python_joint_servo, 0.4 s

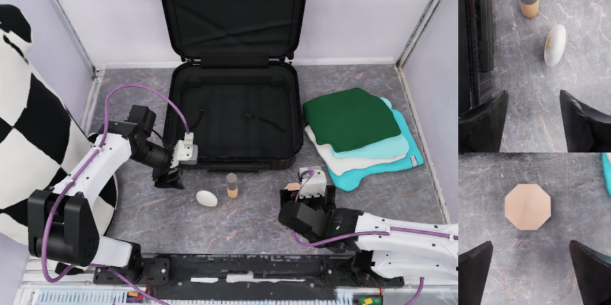R joints 68 57 24 -28 46 50, 170 -155 79, 80 6 -59, 9 -100 2, 86. L joints -11 81 58 -60 43 78, 230 169 135, -3 -69 -72, -100 3 1, 56. Camera -171 5 969, 49 4 -87, 1 -100 -4
right.servo_j([1.192, 0.989, 0.427, -0.480, 0.811, 0.869])
right.gripper.move(0.086)
left.servo_j([-0.185, 1.408, 1.018, -1.040, 0.751, 1.353])
left.gripper.move(0.056)

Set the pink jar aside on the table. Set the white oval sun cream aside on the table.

right.servo_j([1.195, 0.986, 0.428, -0.475, 0.818, 0.869])
left.servo_j([-0.224, 1.443, 1.018, -1.106, 0.779, 1.490])
